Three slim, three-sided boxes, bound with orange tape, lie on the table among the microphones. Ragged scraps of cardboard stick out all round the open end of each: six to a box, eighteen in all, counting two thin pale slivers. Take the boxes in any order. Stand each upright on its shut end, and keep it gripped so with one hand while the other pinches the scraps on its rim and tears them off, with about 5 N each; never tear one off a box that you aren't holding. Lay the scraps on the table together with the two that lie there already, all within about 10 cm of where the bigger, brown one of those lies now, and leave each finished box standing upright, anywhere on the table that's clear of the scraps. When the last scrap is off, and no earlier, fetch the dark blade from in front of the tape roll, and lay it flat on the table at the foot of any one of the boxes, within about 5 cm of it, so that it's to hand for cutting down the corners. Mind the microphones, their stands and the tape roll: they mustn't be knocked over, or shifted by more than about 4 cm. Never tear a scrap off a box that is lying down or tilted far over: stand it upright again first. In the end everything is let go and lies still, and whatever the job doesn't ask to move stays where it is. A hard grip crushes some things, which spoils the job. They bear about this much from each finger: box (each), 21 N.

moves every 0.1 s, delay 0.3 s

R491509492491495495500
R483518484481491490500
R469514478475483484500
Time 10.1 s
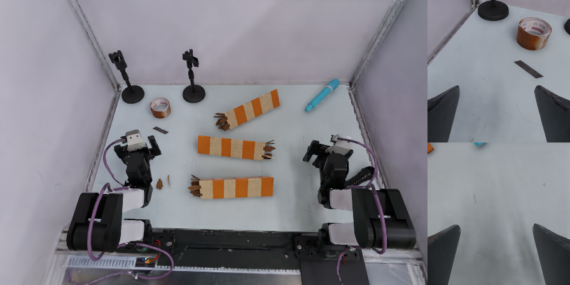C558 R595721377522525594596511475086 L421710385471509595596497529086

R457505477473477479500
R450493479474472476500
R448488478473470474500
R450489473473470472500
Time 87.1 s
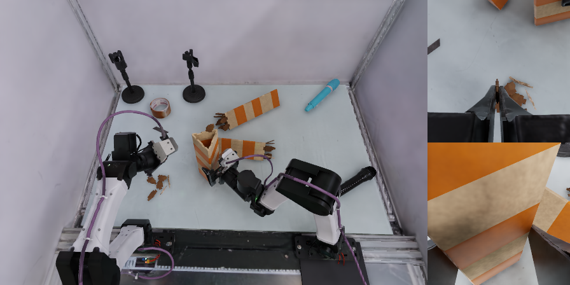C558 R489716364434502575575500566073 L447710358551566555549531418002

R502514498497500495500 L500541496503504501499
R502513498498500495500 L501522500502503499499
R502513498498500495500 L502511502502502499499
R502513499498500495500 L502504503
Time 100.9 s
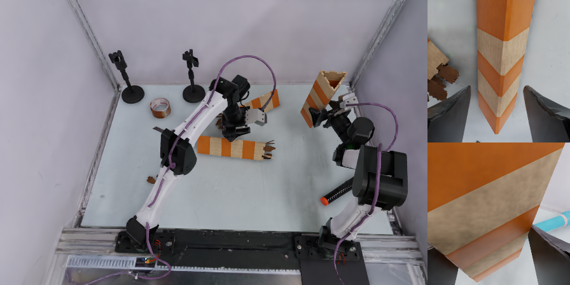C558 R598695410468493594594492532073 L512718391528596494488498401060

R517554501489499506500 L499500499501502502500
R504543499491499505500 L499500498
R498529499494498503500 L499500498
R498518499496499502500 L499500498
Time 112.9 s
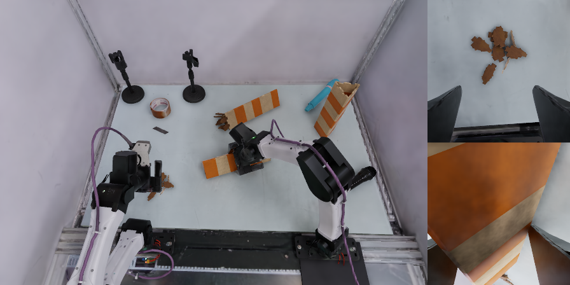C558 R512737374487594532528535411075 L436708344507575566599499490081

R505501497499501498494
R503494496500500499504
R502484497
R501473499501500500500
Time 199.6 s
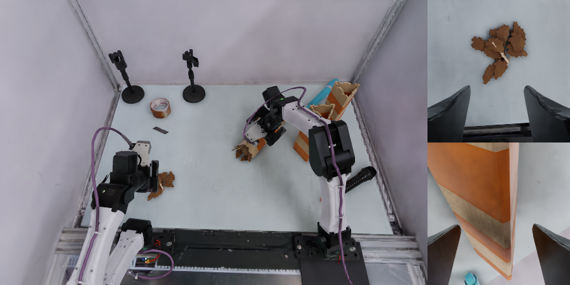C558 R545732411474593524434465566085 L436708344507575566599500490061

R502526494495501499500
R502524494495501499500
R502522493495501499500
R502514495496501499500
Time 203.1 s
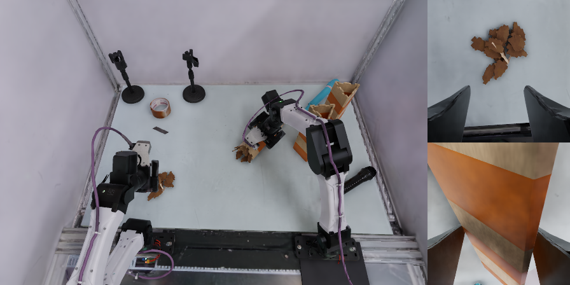C558 R546737408475595517434470569076 L436707344507575566599500490061

R498483508505500501500
R499485506505500501500
R499489505504500500500
R500494503
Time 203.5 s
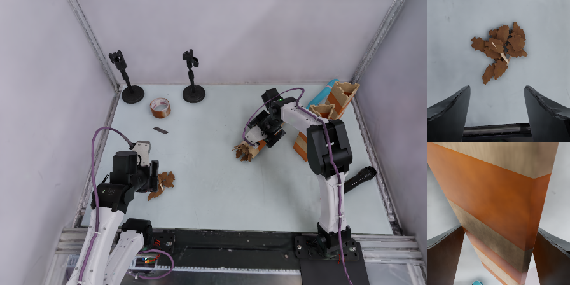C558 R546735408475595518434470569076 L436707344507575566599500490061

R500500502
R500503502
R500504502
R500504502
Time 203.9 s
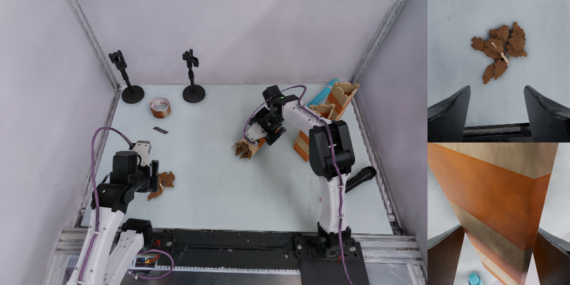C558 R546731409474594521434467568076 L436707344507575566599500490061

R500504501
R500504500
R500504499
R500504499
R500504498
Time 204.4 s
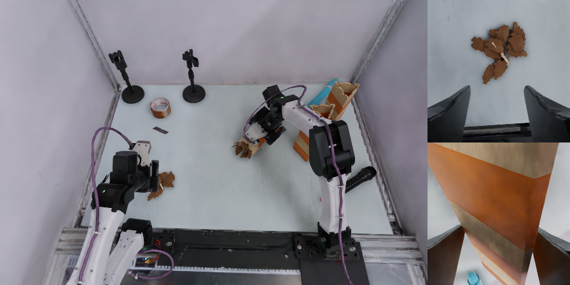C558 R546731410474594522434466568076 L436707344507575566599500490061

R500504498
R496491498499504503500
R493478498500509506500
R483466497504518513500
R473454497508525519500
R461448491512530525500
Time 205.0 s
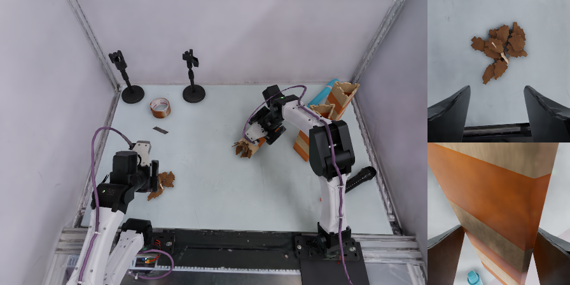C558 R546731410475594522436467569076 L436707344507575566599500490061

R454451485513532529500
R455460482512534531500
R458467483511535532500
R461469485511536533500
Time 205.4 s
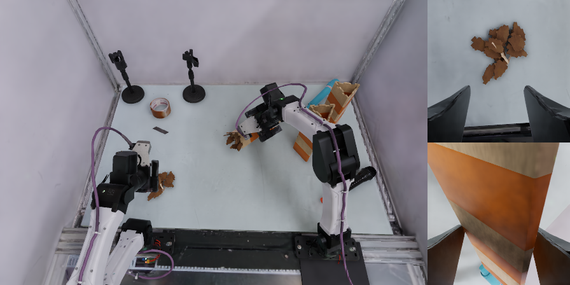C558 R540721408469588535456454577076 L436707344507575566599500490061

R463467487513537534500
R464463488514536536500
R464460489516536537500
R467459489516535538500
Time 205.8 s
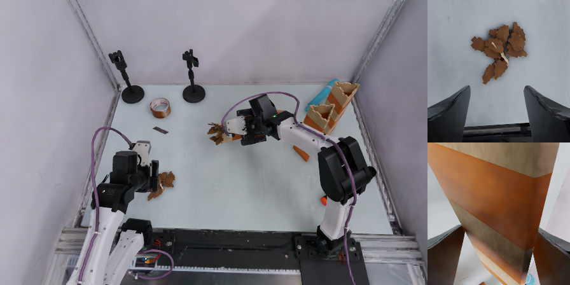C558 R527714400461576552492441580076 L436707344507575566599500490061

R468459489517535539500
R470462487517535540500
R472463486517535541500
R475465485517534542500
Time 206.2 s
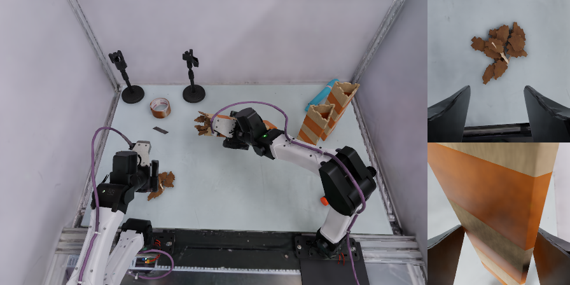C558 R514708392461557573535436569076 L436707344507575566599500490061

R477468484517534543500
R479474484516534543500
R481484483514533542500
R482494483512532540500
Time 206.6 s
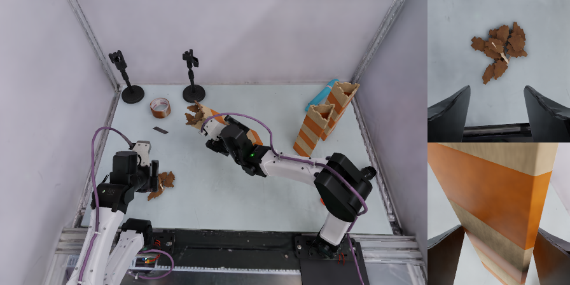C558 R504701386467538587565443550076 L436707344507575566599500490061

R483496482511531540500
R483495484511529539500
R483491485511526539500
R485492487510522536500
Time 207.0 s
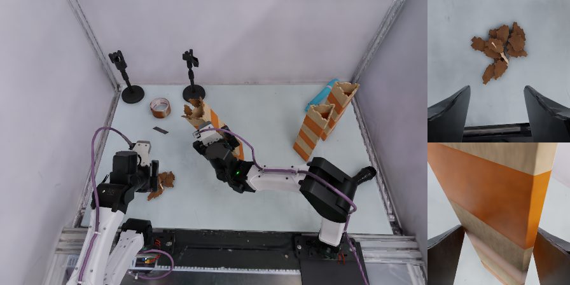C558 R495699380482518597590463524076 L436707344507575566599500490061

R488497488509519531500
R491505490506514523500
R492512492504510516500
R495509495502507511500
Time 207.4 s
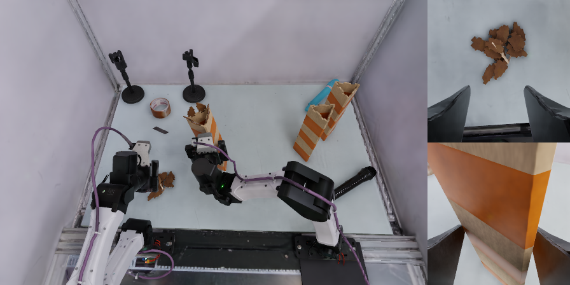C558 R488700375498506600599489503076 L436707344507575566599500490061

R497504497502505508500
R498499498502504506500
R497497498502503505500
R497499498501502504500
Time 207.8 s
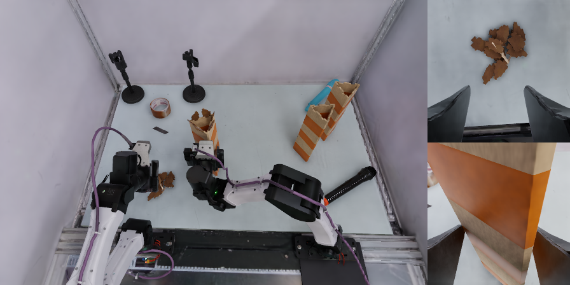C558 R486704373506503600600502494076 L436707344507575566599500490061

R496500498501502503500
R497502498
R498503499
hold
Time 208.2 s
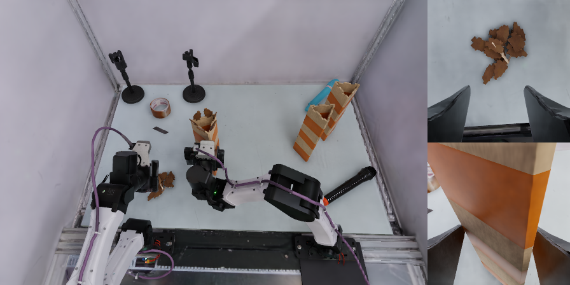C558 R486702373507502600600505492076 L436707344507575566599500490061

hold
hold
hold
hold
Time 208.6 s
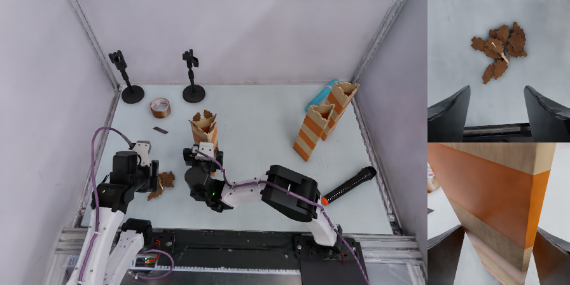C558 R485703372509502600599506491076 L436707344507575566599500490061

hold
R500503500 L508487500498491492494
R500507500500499501500 L515473501496481484494
R500511500 L527450505495473476488
R500514500 L534438507494468471488
R501517500 L536433507493465470491
R502518500499499497500 L535433507493463469500
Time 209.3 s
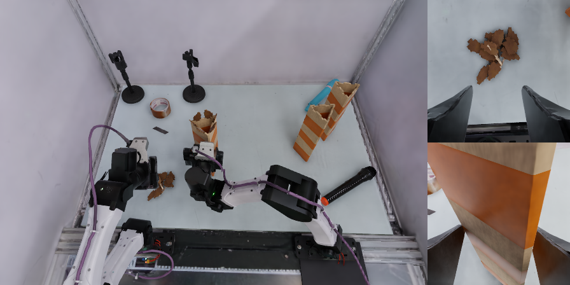C558 R485703372509501600599508491076 L439701345508574567600491497054

R503515499499499497514 L535435509493463470500
R503512499499499497510 L536438512493462471500
R497509496502482493509 L543451522492463475500
R491510492505464487500 L549465531491465478500
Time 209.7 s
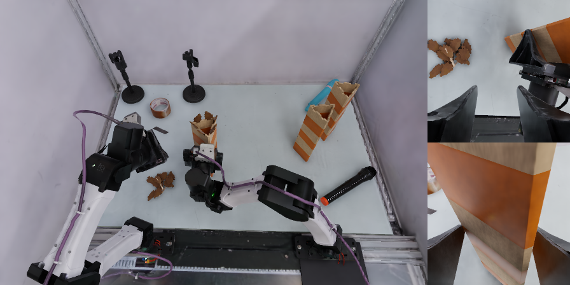C558 R484706372509501600599509491076 L454673351515571569587458524044

R496516490504453487500 L544489530490473487500
R498508489504449492500 L536505527491480494500
R501497496503451499500 L516512513493487500500
R502494499502452501500 L501503501497491501500
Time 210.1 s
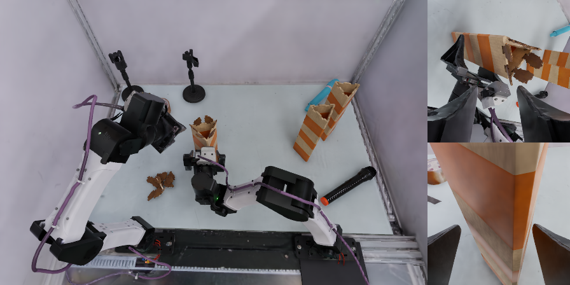C558 R484713370487502599599500513085 L473656361515572568565441548044

R500500500502456500500 L493499496500494502500
R498506499501459498500 L492500494500496503500
R496506499501467498500 L493503494499497504500
R496506499501474498500 L493503494499498504500
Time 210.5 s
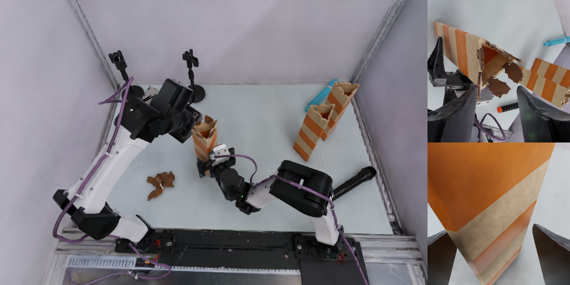C558 R488714372455503589589500545085 L479659366512575565558442557044

R497506497501483498500 L494503495499499503500
R499507497501491498500 L495501497
R500507497501495498500 L497500498
R501506498501497498500 L498499499
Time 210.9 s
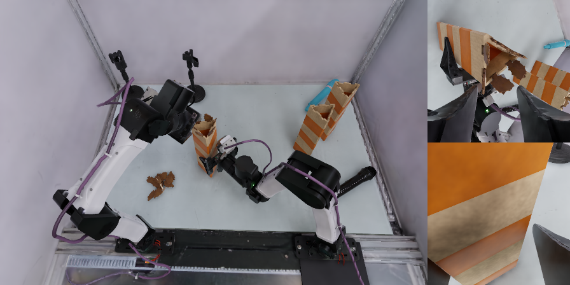C558 R487715375431503572572502569085 L478659365509576564558444559044

R502505499501498498500
R502504499501498498500
R502504499501498498500
R502504499501498498500
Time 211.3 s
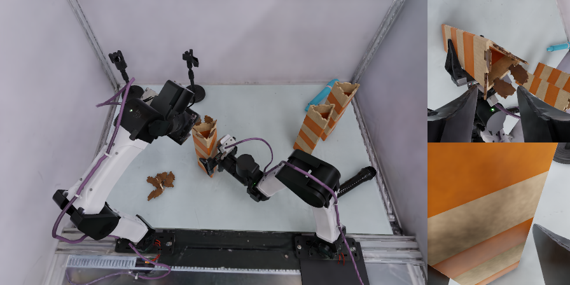C558 R487716375429504571571502571085 L477660364507576564558444559044

R503503500
R503503500
R503503500
R503503499
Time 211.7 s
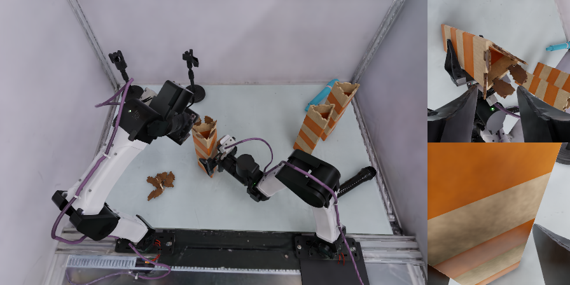C558 R486716375428504570570501572085 L477659364508576565558444559044

R503504499
R503504499
R503504499
R502504499
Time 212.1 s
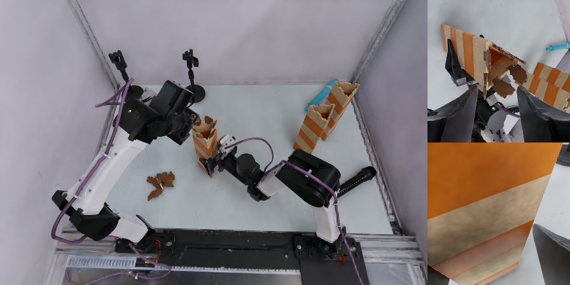C558 R486716375428503569569500572085 L477659364508576565558444559044

R502503500
R501502500
hold
R501502500500500500494
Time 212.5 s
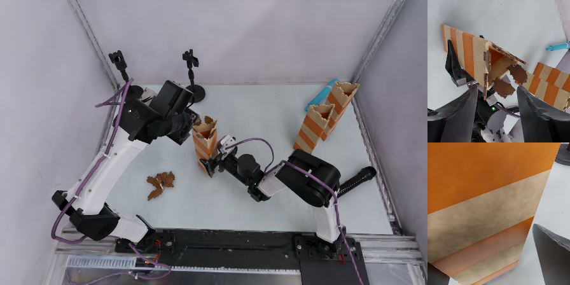C558 R487716375428504569569500572085 L477659364508576565558444559044

R500501500500500500494
R500501500500500500488
R500500501500500500488
R500499501500500500488
R500499501500501500488
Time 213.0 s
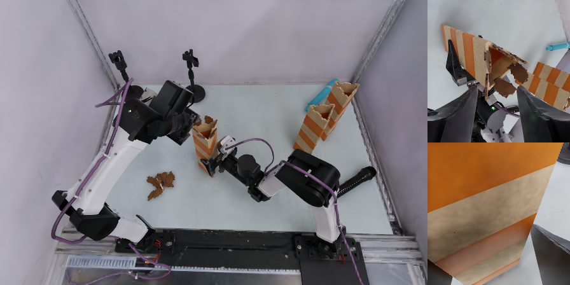C558 R487717374428504569569500573079 L477659364508576564558444559044

R500499501500501500494
R500500501500501500494
R501507500498500498494
R501514499497500496504
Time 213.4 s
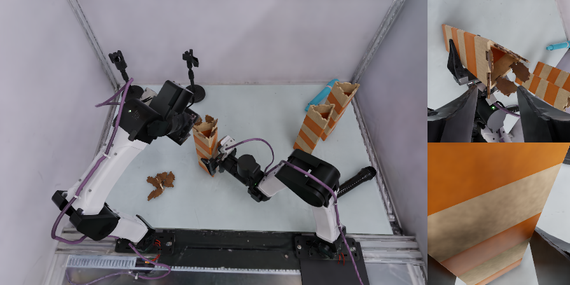C558 R487717374427504569569500573073 L477659364508576564558444559044

R501514499497500496500
R501514499497500496500
R501514499497500496500
R501514499497500496500
R501514500497500496500
R501513499497500496500
R501513499497500496500
R501513499497500496500
R501513499497500496500
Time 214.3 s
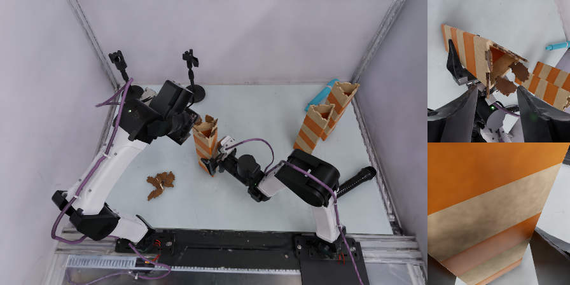C558 R487717374427504569569500573073 L477659364508576565558444559044

R501513499497500496500
R501513499497500496500
R501513499497500496500
R501513499497500496500
R501513499497500496500
R501513499497500496500 L500507504
R501513499497500496500 L500513508499499501500
R501513499497500496500 L502522511498501501500
R501513499497500496500 L503526513497502501500
R501513499497500496500 L501528513497501501500
R501513499497500496500 L499528512497501501500
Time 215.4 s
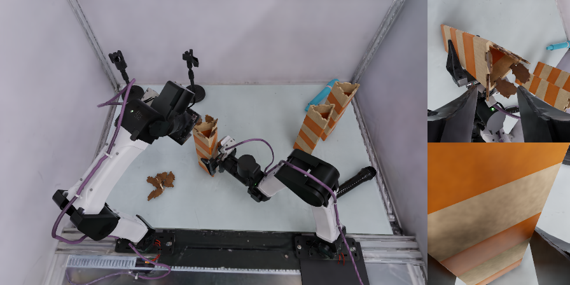C558 R487717374427503569569500573073 L478662365508577564559445559044

R501513499497500496500 L497517508499499501500
R501513499497500496500 L496506505501497501500
R501513499497500496500 L497498503502497500500
R501513499497500496500 L496497502501497500500
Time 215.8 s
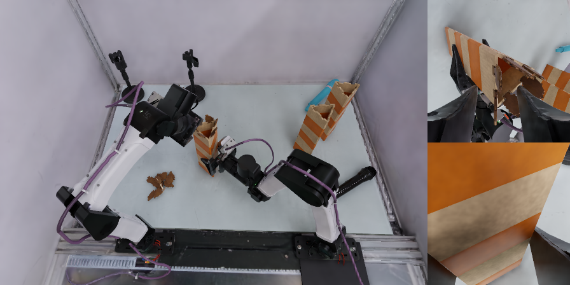C558 R487717374427503569569500573073 L478670368507579561560448560044

R501513499497500496500 L496498502501497501500
R501513499497500496500 L496498502501497501500
R501513499497500496500 L496498502501497501500
R501513499497500496500 L496498502501497501500
R501513499497500496500 L497498502
R501513499497500496500 L497498501
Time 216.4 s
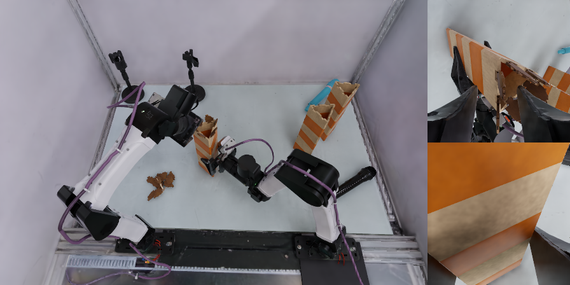C558 R487717374427503569569500573073 L478671369507579561560448561044

R501513499497500496500 L498499501
R501513499497500496500
R501513499497500496500 L499502499
R501513499496500496500 L500502499
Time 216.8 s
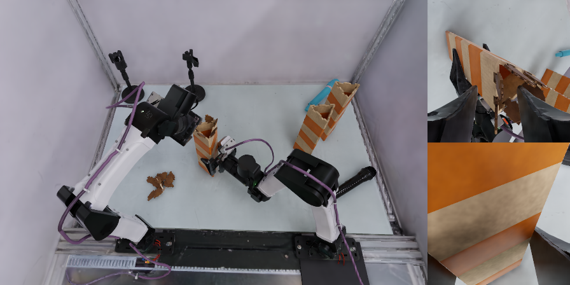C558 R487717374427503569569500573073 L477670369505578562559447561044

R501513499496500496500 L500501499
R501513499497500496500 L500501499
R501513499497500496500
R501512499497500496500
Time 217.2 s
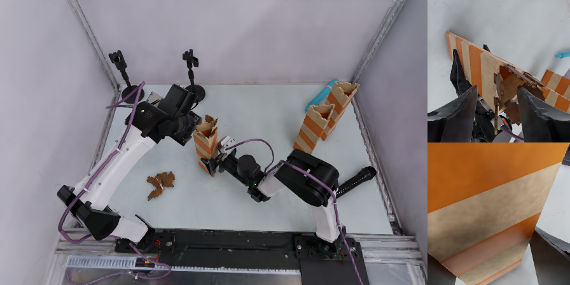C558 R487717374427503569569500573073 L477670369504578562559448562044

R501512499497500496500 L500500499500500500460
R501511499497500496500 L500500499500500500460
R501511499497500496500 L500500499500500500469
R501511499497500496500
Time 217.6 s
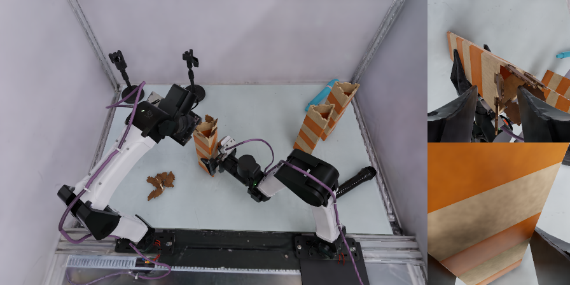C558 R487717374427503569569500573073 L477670369504579562559448562031

R501511499497500496500
R501511499497500496500
R501511499497500496500 L502498502505512505499
R501511499497500496500 L504495503510523510499
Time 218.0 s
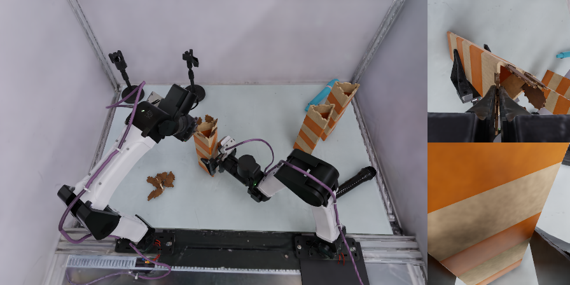C558 R487717374427503569569500573073 L477670369504579562559448562002

R501511499497500496500 L504494502515535515499
R501511499497500496500 L504492501519544519499
R501511499497500496500 L503489497518544518499
R501511499497500496500 L500485495516543518499
R501511500496501497500 L495474491513532512499
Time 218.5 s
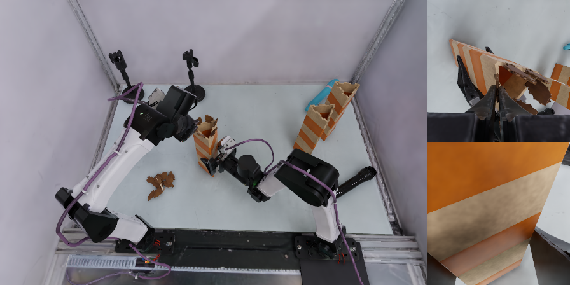C558 R487717374427503569569500573073 L477670369508575566573450547002

R502512500496501497500 L491462488511522506499
R503512500496502497500 L481475482510512500499
R502511500496501497500 L474494478508505497499
R502511500497501497500 L466531476504500496499
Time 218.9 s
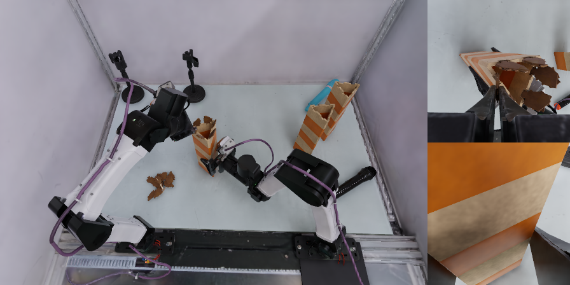C558 R486716374427503568568499574073 L476668368520570569590460514002

R502511500497501497500 L465553481503498495499
R502511499497501496500 L469565491503497494499
R502511499497501496500 L474568498504497493499
R502511499497501496500 L478567502506497493499
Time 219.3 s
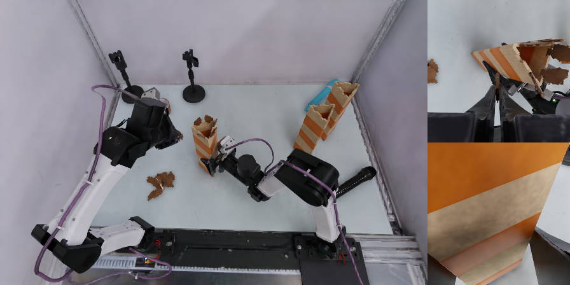C558 R486717374427503568568500573073 L463672359521567572590459512002

R502511499497501496500 L480566504508497493499
R502511499497501496500 L479565505509497493499
R502511499497501496500 L478564507510496494499
R502511499497501496500 L482560508510497495499
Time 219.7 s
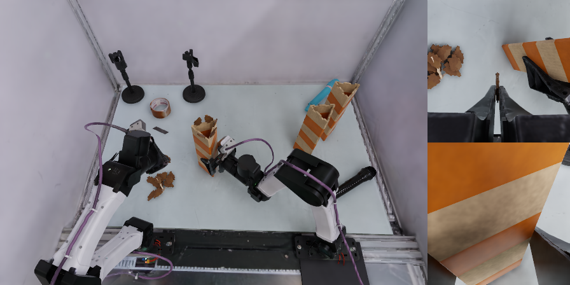C558 R486717374427503568568500573073 L452696355515569571587457523002

R502511499497501496500 L487555508509499496499
R502511499497501496500 L496544506507502497499
R502511499497501496500 L500534504505503498499
R502511499497501496500 L504515507507505499499
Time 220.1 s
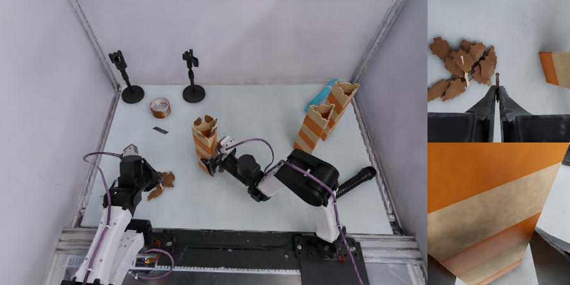C558 R486717374427503568568500573073 L441724352508569572582454534002

R502511499497501496500 L505503509507505499499
R502511499497501496500 L504497509506504499499
R502511499497501496500 L504496508505504499499
R502511499497501496500 L504498505504504499499
